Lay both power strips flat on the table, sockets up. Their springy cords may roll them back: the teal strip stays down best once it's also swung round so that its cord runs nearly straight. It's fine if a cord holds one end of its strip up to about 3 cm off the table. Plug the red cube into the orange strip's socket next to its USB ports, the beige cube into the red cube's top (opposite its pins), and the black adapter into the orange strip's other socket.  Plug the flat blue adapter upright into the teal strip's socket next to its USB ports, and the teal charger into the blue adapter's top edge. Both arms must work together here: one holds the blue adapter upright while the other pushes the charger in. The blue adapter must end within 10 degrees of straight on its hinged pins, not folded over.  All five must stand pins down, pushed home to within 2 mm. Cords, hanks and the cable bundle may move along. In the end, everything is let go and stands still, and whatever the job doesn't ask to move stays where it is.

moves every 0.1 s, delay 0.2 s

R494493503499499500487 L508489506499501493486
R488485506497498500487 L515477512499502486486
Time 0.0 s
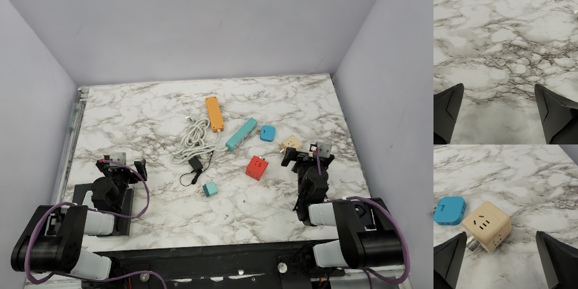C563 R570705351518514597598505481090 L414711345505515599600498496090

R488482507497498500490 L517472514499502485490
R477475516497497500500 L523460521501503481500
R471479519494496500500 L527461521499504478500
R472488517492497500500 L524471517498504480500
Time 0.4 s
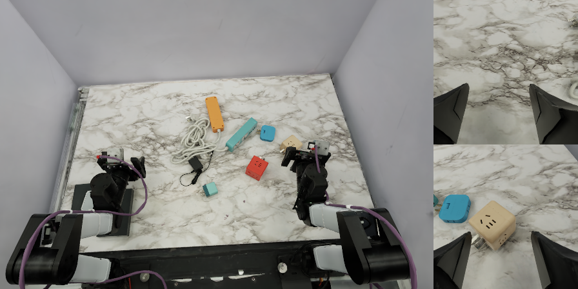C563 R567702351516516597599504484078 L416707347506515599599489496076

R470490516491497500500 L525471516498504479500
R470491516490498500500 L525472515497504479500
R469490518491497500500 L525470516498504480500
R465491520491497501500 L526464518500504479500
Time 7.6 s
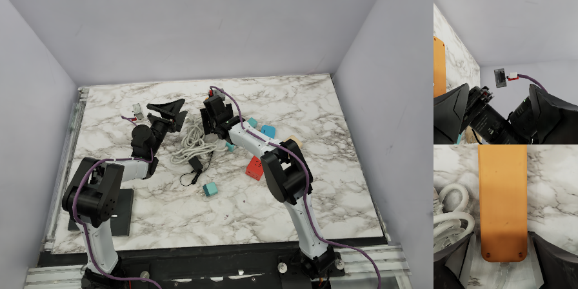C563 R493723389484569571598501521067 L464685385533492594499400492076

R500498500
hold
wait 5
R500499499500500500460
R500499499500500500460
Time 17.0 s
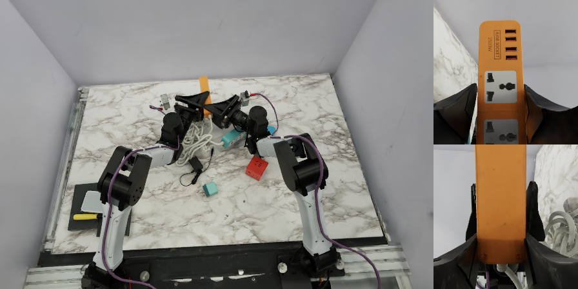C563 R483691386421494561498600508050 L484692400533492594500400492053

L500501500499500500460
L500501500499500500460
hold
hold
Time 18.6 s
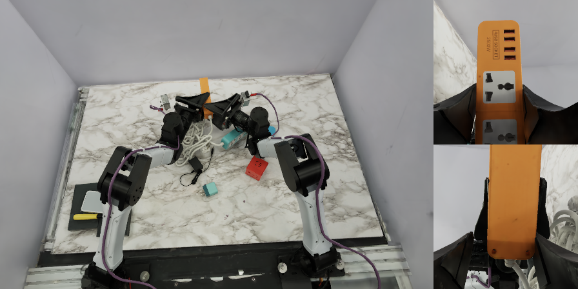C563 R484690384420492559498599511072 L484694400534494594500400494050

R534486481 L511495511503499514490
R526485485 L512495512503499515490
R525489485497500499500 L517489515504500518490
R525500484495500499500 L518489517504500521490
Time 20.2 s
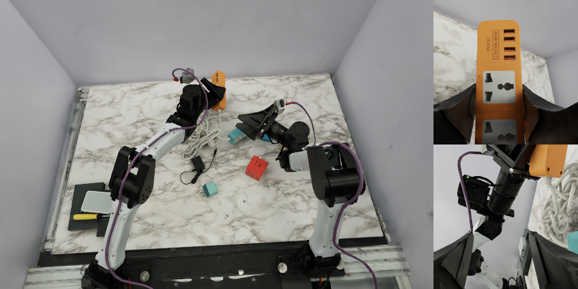C563 R511683369420487559498598519072 L496698411537520591565425490050

R502519501492501500500 L508520501503505530490
R501508501495501500500 L507521499503506530490
R501502502 L506523498503507530490
L506524496503508530490
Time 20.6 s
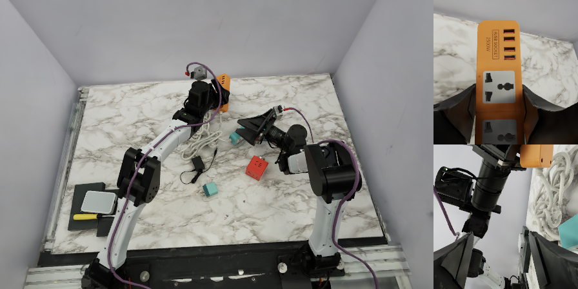C563 R511691369420492560498599511072 L498703411537529589581444485050

L505525495503508531490
L503526494503509531490
L502527493503509531490
R500498500 L501530491502509530490
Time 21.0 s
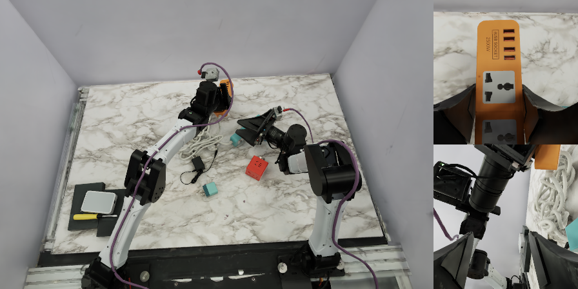C563 R511692369420494560498600508072 L500709411536537586591465476050

R500498500 L499533491502509528490
R500498500 L499535493501507522490
R500498500 L498536494500504516490
R501498500 L497531497500502511490
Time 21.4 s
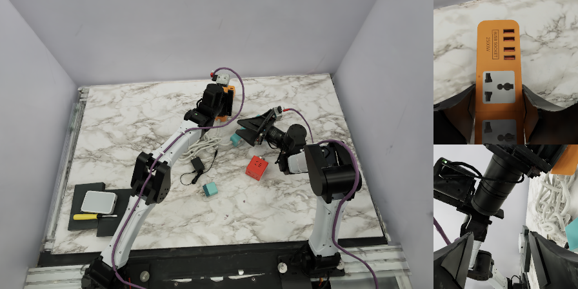C563 R511692369420494560499600508072 L501715409535543583593487467050

R501498500 L497527498500500508490
R501498500 L498520499501500507520
R500498500 L498518499501500506520
R500498500 L498519498500500506519
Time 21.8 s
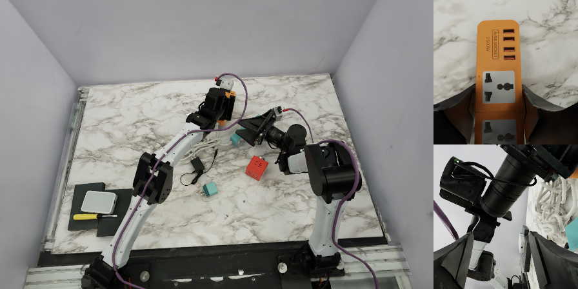C563 R511692369420494560499600508072 L501720408535546582593493464050

R500498500 L497521496499499506500
R500498500 L497523495497499506500
R500498500 L496524495497499506500
R500498501 L497522495497500506500
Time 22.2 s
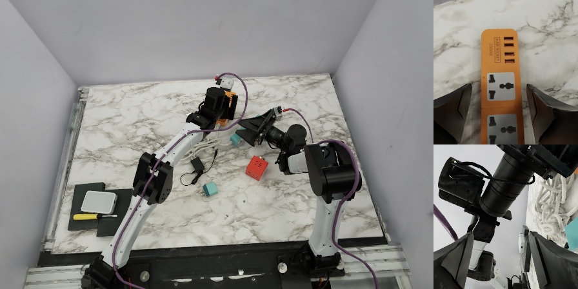C563 R511692369420494560499600508072 L501719409535544583593494464069

R500498500 L497511491497500505500
R500498500 L496499489497500504500
R500498500 L496488488497500502500
R500498500 L497481490
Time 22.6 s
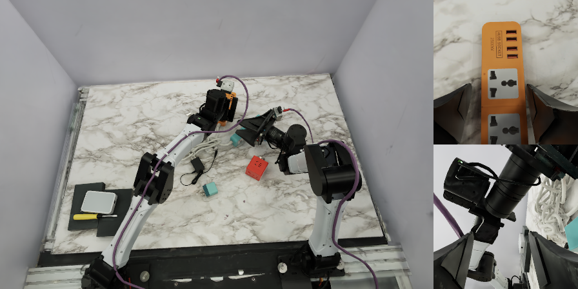C563 R512692369420494560499600508072 L500723409533545583593497464069

R500498500 L497475490
L497471491
L497468491
L498465492
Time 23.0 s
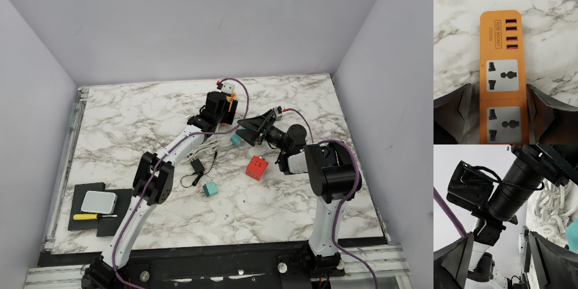C563 R512692369420494560498600508072 L499724407532547582593499464069

L499464494
L499462494
L499461494
L500461495502499497500
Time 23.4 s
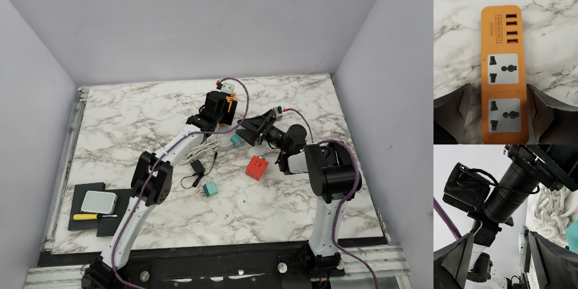C563 R512692369420494560498600508072 L498723405532550581593499464069

L500462497502499497500
L501464499502499497500
L501465499502500497500
L501464500503499496500
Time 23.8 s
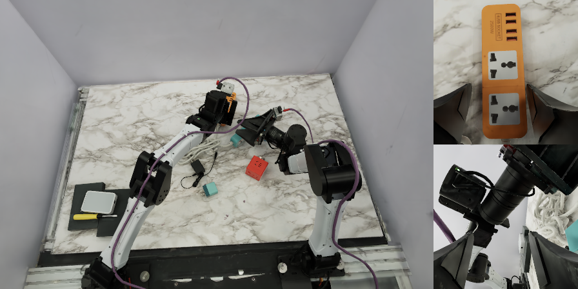C563 R512692369420494560498600508072 L498722404531551580593500464069

L502463501503499496500
L502465501504500496500
L502472502503500496500
L502484502502500497500
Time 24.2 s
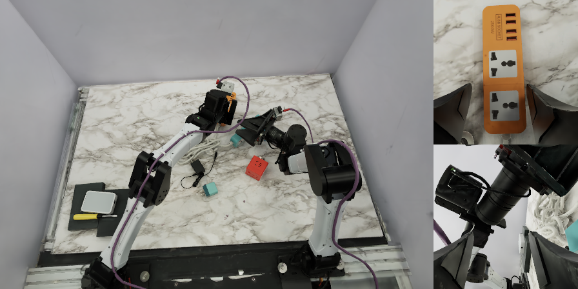C563 R512692369420494560498600508072 L498719403531551580593500464069

L501498500
L501508500
L501508500
L501508500
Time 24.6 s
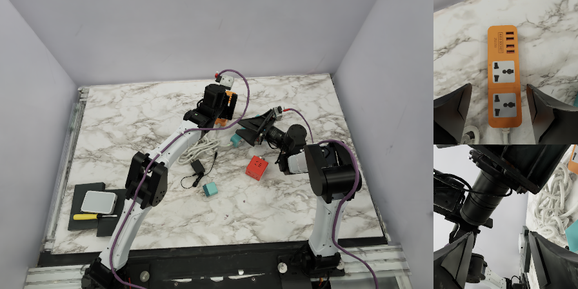C563 R512692369420494560498600508072 L498711404532547582593498464069

L501508500
L501508500
L501508500
L501507500
L500507500
L500507500
R501498498505500495489 L498493495499498500492
R502496495510499489489 L496479490498496500492
R502496495511499489492 L496477489498496500493
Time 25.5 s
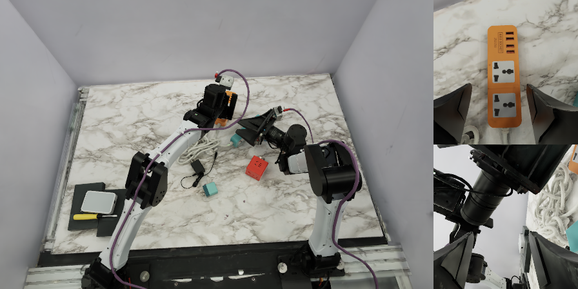C563 R512691369420494560498600509071 L498711404532547582593498464068

R502499493512499486500 L493467480497493500500
R503505491512498484500 L489453473497490500500
R502511491509498485500 L488449475499489500500
R502510490510497484500 L485447470499487499500
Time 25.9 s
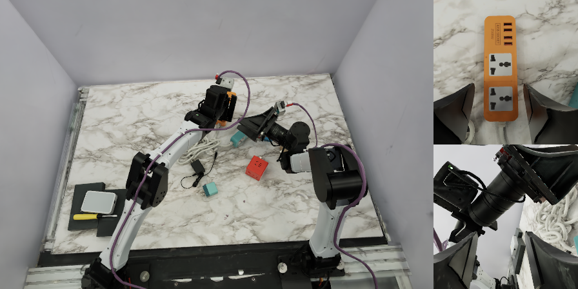C563 R512686368420492560506597522062 L498712400530551580594497467061

R502509489511496484500 L481455466497484500500
R502511488509496485500 L478471464495484501500
R503510487510496485500 L477476461494482501500
R503510487511496484500 L475479457493481501500
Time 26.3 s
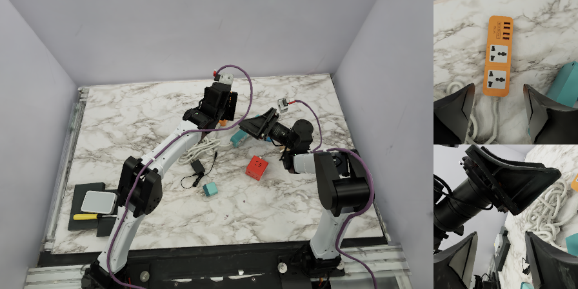C563 R513685367420494559518592534062 L498699392524552582597494476061

R503511488510496485500 L474480459494481502500
R503510487511495485500 L473480456494480502500
R503509487512495484500 L472481454494479502500
R503511486510495485500 L471485456494479502500
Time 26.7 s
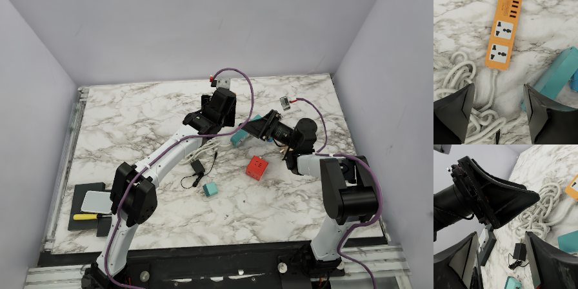C563 R515683365419496558529584546062 L495696381513558580599492489061

R503510486511494485500 L469490453494479502500
R504510485511494485500 L468494452493478503500
R504511486510494486500 L467496454494479503500
R504512485511494486500 L468498454494479503500
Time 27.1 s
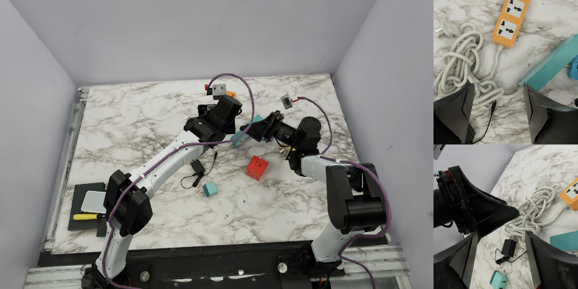C563 R516681362417498556537572558062 L492693368502563578599491505061

R503511484511494486500 L467501452494479504500
R503512485510494486500 L467502455494480504500
R503510484511494486500 L467506455495480504500
R504509484512494486500 L466509454495480504500
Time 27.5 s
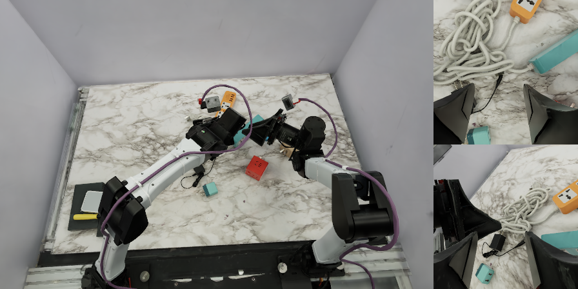C563 R518680360416499554543559568062 L489695355490569572597491522061

R504511484510494487500 L467509459496481505500
R504511483511493486500 L469512462496482505500
R504511483512493486500 L470516464497483505500
R503513484510493488500 L471514470498486505500
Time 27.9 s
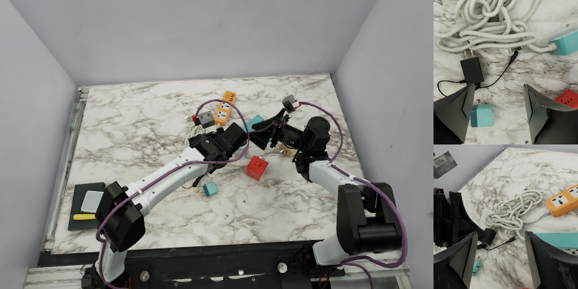C563 R519678357415501552548542577062 L486700343480574564593493537061

R503512482511493487500 L473519474499488505500
R503511481513492486500 L477522479500490505500
R502512484509493488500 L480515486501492505500
R502510483511492488500 L484505492503495504500
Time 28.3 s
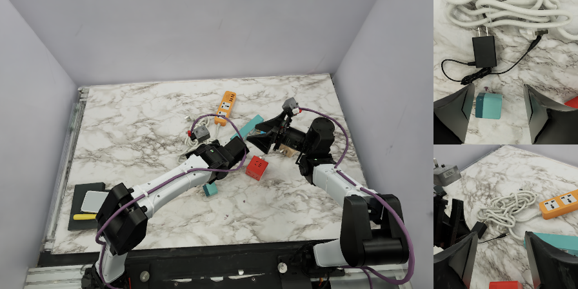C563 R521676354413503550549524584062 L483709334472577557587496548061

R503511482512492487500 L488495498504497503500
R504512479514491486500 L486495498503498504500
R504509476516491485500 L485494497502499505500
R502508476518490485500 L485493497502499506500
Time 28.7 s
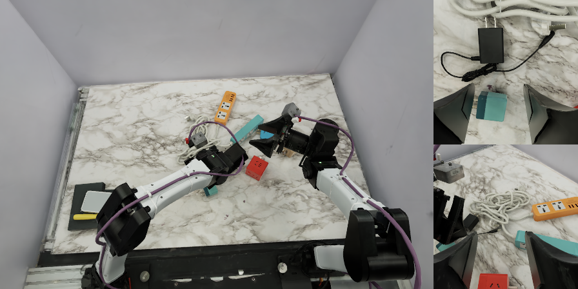C563 R522674350412504548548504588062 L482713332470578555585495552061

R502510475517490485500 L486493497502499506500
R501512476516490486500 L489492498502499504500
R501514478513490487500 L492494498501500503500
R500515481510491489500 L495498498
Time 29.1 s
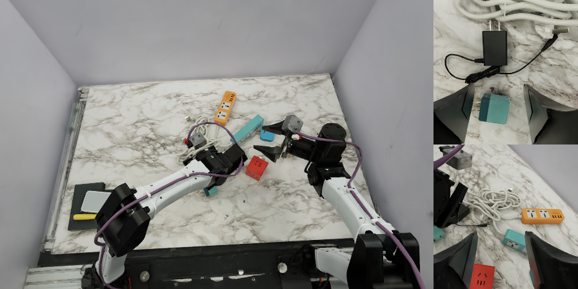C563 R524671345411505545542477588062 L480712332468576556585496553061

R499516486504492493500 L498501499
R498517487502493495500 L500503499
R498517486502493495500 L500503499
R498515485503493495500 L501503500
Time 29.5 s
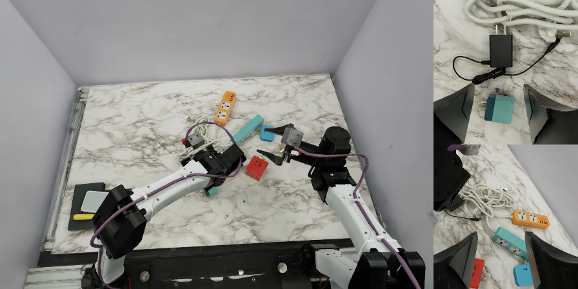C563 R525669341410507542535458584062 L478710331467575557585497553061

R498512484504493495500 L501503500
R498512486502493496500 L501503500
R497515488499494497500 L501502499
R497517491496494499500 L501502500
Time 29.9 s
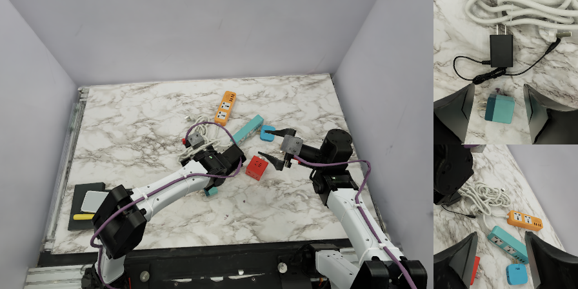C563 R526668339409508541531448580062 L478711331466575557585497553061

R497518492494495500500 L501502500
R497517493493495501500 L501502500
R497517493492496501500 L501502500
R497516495493496501500 L501502500
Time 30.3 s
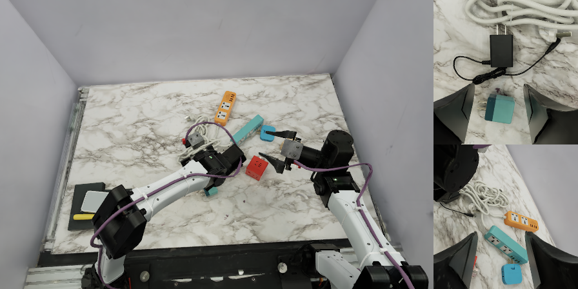C563 R526668338409509539529445578062 L478711331466575557585497553061

R498513497494497501500 L501502500
R499508498496498500500 L501502500
R499503499 L501502500
L501502500
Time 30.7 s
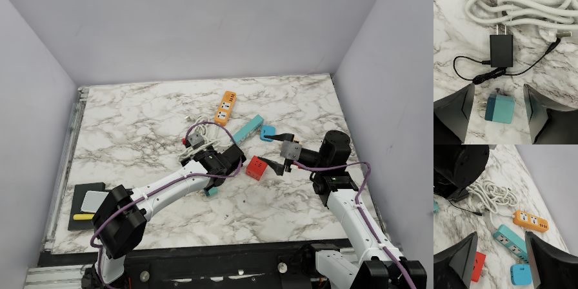C563 R525672336407510536526450582062 L478711331466575557585497553061

R500496501 L501502500
R500496501
R500496501
R500496501
